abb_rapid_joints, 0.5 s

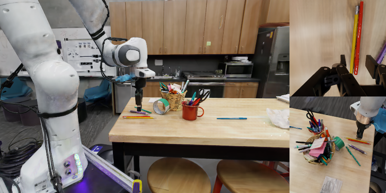R joints -13 -17 8 -160 4 143 46, 368 -42 60, -2 -1 -100, 82 57 -2, 40. Camera -191 -515 323, 76 59 -26, 61 -79 -1
MoveAbsJ [-13.3,-17.5,7.7,-159.6,4.0,142.8,46.1], vmax, fine, tool0;
g_MoveTo 39.7;

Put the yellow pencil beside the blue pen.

MoveAbsJ [-12.6,-18.4,8.6,-160.4,5.2,143.8,47.8], vmax, fine, tool0;
g_MoveTo 39.3;
